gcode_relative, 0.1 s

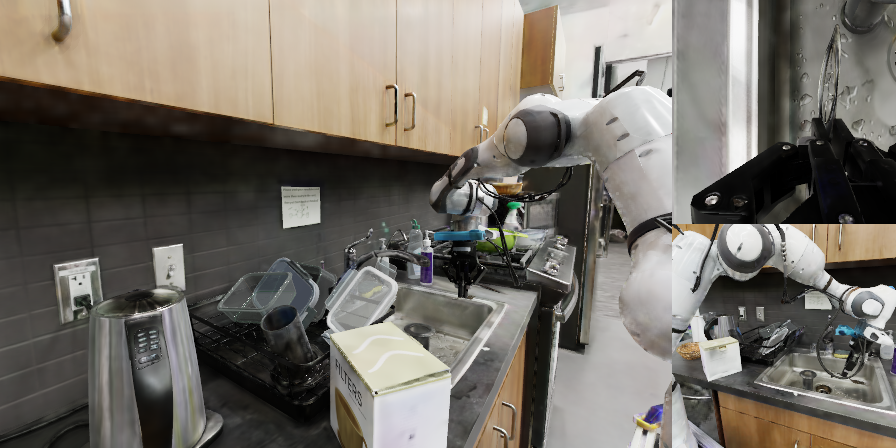R 490 -369 68, -15 32 -94, 98 15 -11, 11. Camera 51 539 401, 73 -67 -12, -68 -74 -2

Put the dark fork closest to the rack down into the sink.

G91 G1 X3.0 Y-6.1 Z-23.9 A-0.3 B0.2 C0.1 S0.2
